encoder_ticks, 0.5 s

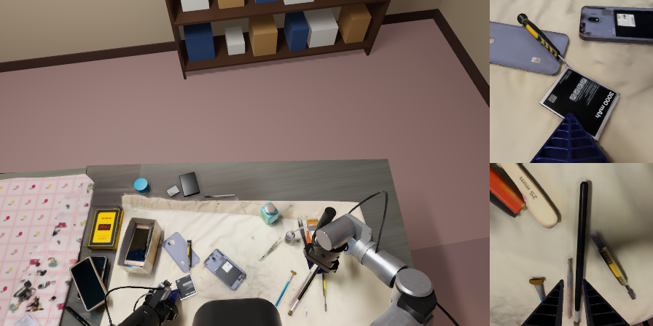R joints -54 -66 65 -87 -89 70 -23, 318 -289 48, -12 10 -99, -61 -79 0, 23. L joints 18 52 -27 -114 38 15 100, 279 200 15, 62 -46 -64, -60 -80 0, 0. Camera 65 -45 1320, 48 -2 -88, -5 -100 -1
1435,1294,2790,1062,1033,2844,1792,23,2250,2640,1741,755,2480,2220,3187,0

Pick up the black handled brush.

1458,1304,2752,1111,1031,2861,1754,24,2250,2640,1741,755,2480,2220,3187,0
